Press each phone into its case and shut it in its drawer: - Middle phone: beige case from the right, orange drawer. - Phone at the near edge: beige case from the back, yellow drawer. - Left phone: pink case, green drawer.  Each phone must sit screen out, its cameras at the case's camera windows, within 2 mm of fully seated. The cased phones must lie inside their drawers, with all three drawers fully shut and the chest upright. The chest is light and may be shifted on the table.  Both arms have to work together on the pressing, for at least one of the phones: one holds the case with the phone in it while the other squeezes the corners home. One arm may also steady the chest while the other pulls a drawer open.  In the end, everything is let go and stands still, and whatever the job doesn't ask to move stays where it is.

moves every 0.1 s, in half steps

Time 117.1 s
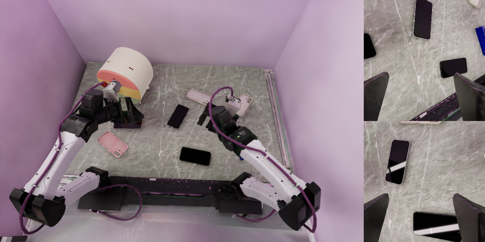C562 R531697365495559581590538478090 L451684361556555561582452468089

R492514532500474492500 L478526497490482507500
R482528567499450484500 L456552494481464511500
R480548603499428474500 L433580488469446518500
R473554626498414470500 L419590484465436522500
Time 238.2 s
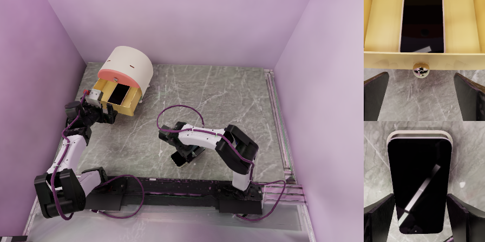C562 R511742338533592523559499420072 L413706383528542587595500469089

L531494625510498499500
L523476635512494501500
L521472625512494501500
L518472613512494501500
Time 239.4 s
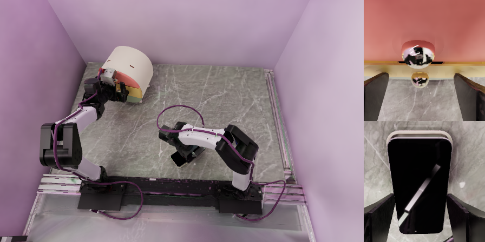C562 R511742338533592523559499420072 L421706411528540587595500469089

L499492522
L499494522
L499494520
L499496514
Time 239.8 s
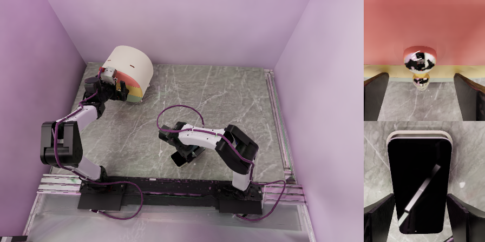C562 R511742338533592523559499420072 L422705413528539588595501469089

L498496508
L500496506
L500496504
L500496502
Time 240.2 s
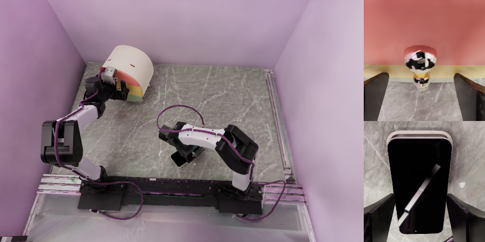C562 R511742339533592523559499420072 L422705414528538588595501470089

hold
hold
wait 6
R500500500500500498519 L493496474
R500500500500500498519 L485494447
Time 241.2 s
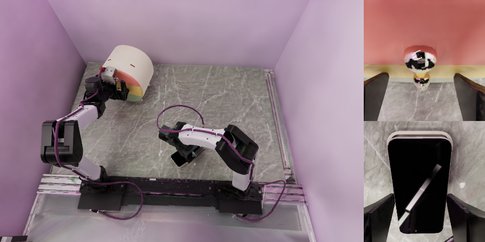C562 R511742339533591523559499420080 L422704414528538588595502470089

R500500500500500498517 L478476423498500500500
L475466401494502500500
R500484496 L475454403486502499500
R502470496 L483462405476504499500
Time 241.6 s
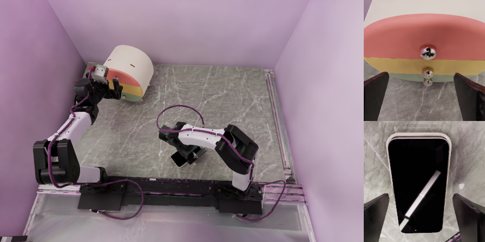C562 R512742338534591523560498420089 L417688406525528593596505473089

R498470498 L494484418472508500500
R492474502 L497484436474508499500
R492480502 L497508450476508499500
R492482502 L502532458476506499500
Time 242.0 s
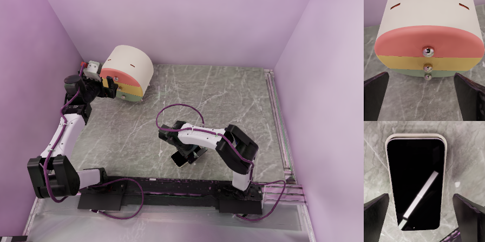C562 R513740338536591522559496420089 L416679401525528593596505473089

R492484502 L504548462476508499500
R490484503 L504550466478506499500
R490486503 L504544468480506499500
R492488502 L504542470482506499500
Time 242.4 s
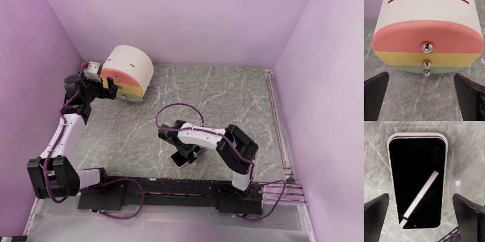C562 R512739338535591523559497420089 L416680400525532591596504472089

R494490500 L502538472482506499500
R496494500 L503534476486504499500
L503532482488504499500
L503526488490502499500
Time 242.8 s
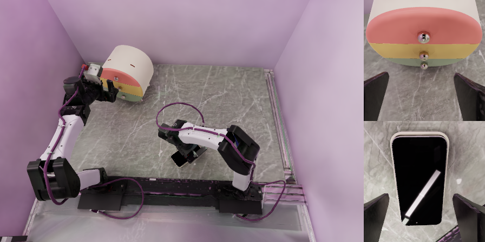C562 R512738339534591523559498420089 L416683397527535589595502470089

L502518494494500498500
L500508498
L498504502
hold
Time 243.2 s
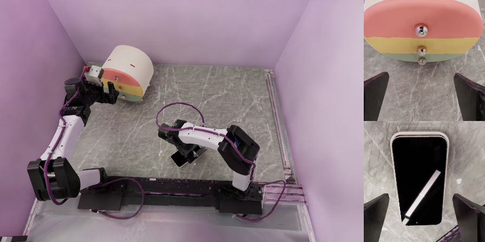C562 R512738339534591523559498419089 L417685396528538588595501469089

L498496504
L498496504
L498496504
L498496504
L498496504
L498496504
L498496504
L498498504
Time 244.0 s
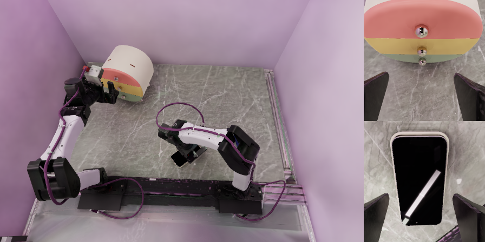C562 R512738339534591523559498419089 L417685396528538588595501469089

hold
hold
hold
hold
hold
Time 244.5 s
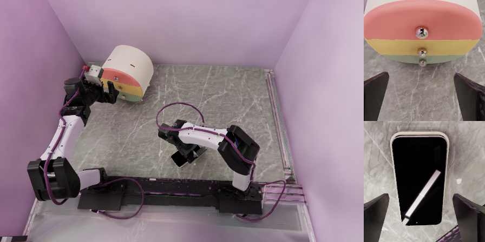C562 R512738339534591523559498419089 L417685396528537588595501469089

R500502500500500500460 L505508526500498500460
R500500500500500500460 L513514551500498500460
R500500500500500500460 L518516565500498500465
R500500500500500500478 L524504567502500502493
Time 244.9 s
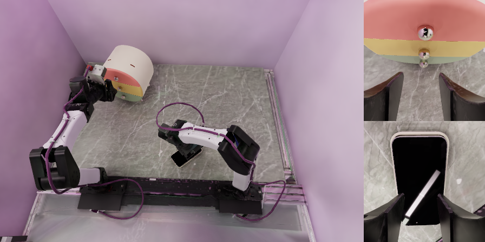C562 R512738339534591523559498419042 L417692402527542587596499471047

R502512504500500502483 L521476563510500501500
R505522510500498502492 L519462559514500501500
R504532508 L517462555512500501500
R510542505 L519468553510500501500
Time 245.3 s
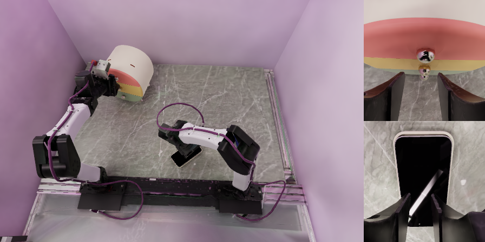C562 R511739340532591524559501419030 L419692409526541588596500471045

R510548501 L516472539508500502500
R510552501 L513474525506502502500
R510554499 L509474514506502500500
R512560499496498494500 L509472512506502500500
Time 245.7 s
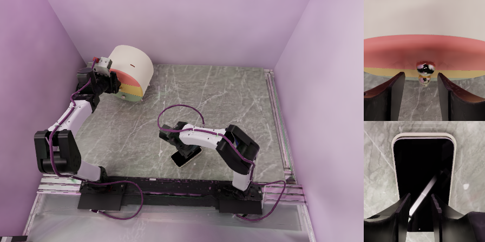C562 R511742340532592525559502419030 L420691412526540588596501471045

R514558497496500494500 L509476510506502500500
R514558497496500494500 L509476510
R514556497496500494500 L508480508
R514556497496500494500 L508486506
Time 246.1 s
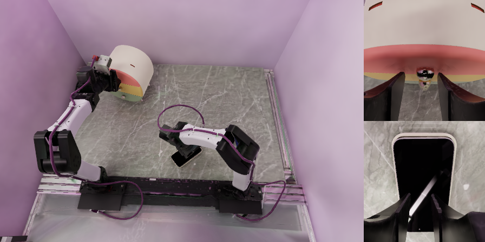C562 R511742340531592525559502420030 L420689413526538589596501471045

R514556497494500492500 L504496502
R514556497496500494500
R514556497496500494500
R514556497496500494500
R514556497494500494500
R514556497494500494500
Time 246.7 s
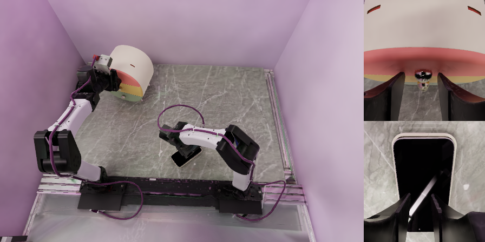C562 R511742340531592525559502420030 L421688413527538589595502470045

R514564497496500494500 L500502498500500500463
R512572497496500494500 L500502498500500500463
R512578497496500494500 L500502498500500500474
R514586497496500494500 L496502500500498502486
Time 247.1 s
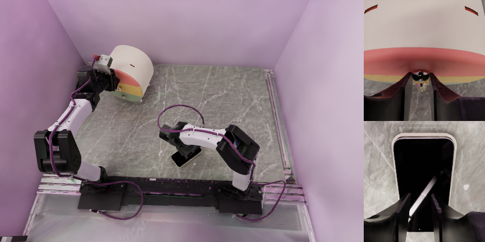C562 R511742340531592525559502420030 L422688413528538588595501470023

R514586497494500494500 L496502500500498502486
R510580497496500494500 L498502500500498502486
R508576500496500496500 L490502468
R508578500496500496500 L481504439
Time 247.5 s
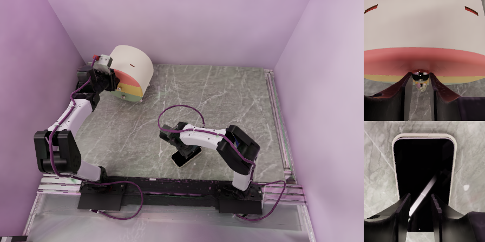C562 R511742340531592526560502420030 L422688413528538588595501470023

R510578499496500494500 L473504407
R508576500496500496500 L468506388
R508578500496500496500 L468506384496504500490
R510578497496500494500 L470508383496506500490
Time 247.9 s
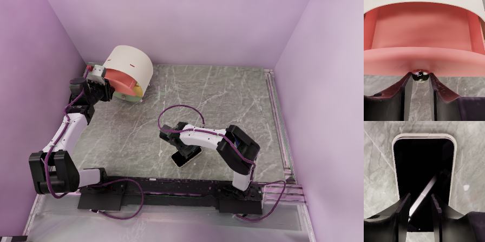C562 R511742340531592526560502420030 L417688398527537589596501471023

R508576500496500496500 L470506393496504500490
R508576500496500496500 L473504403498502500490
R510578499496500494500 L482504435
R508576500496500496500 L490502462
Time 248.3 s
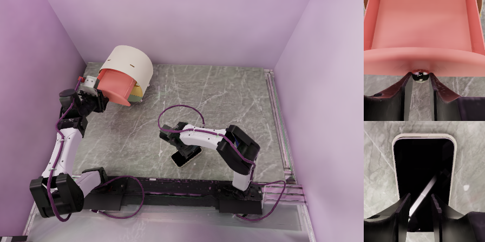C562 R511742340531592526560502420030 L413688386527538589596501471023

R508578500496500496500 L497502482
R510578499496500494500 L497502490
R508576500496500496500 L497502490
R508576500496500496500 L497502490
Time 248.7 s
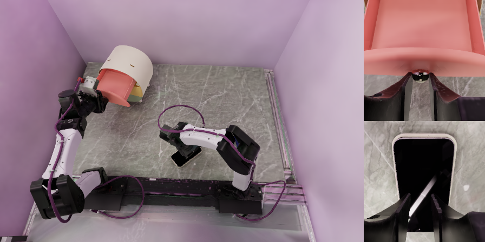C562 R511742340531592526560502420030 L413688385527538589596501471023

R510578497496500494500 L499502490
R508578500496500496500 L500502492
R508576500496500496500 L502502496
R508578500496500496500
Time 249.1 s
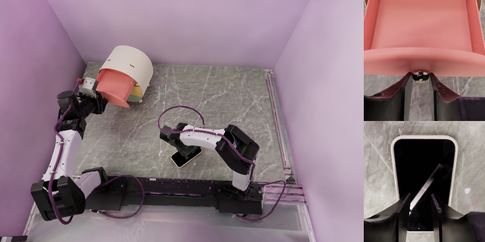C562 R511744340531591526560502420030 L413688384527538589596501471023

R512568495494500494500
R512570495494502494500
R510570495494502494500
R510570495494502494500
R510568495494502494500
R514538493492502494540
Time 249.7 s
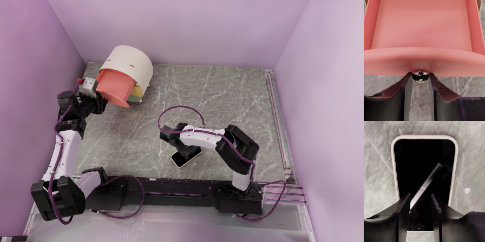C562 R511743341531591527560503420035 L413688384527538589596501471023

R518510491492502492540
R521488487489502491540
R523470481487502489523
R534436492489496489518
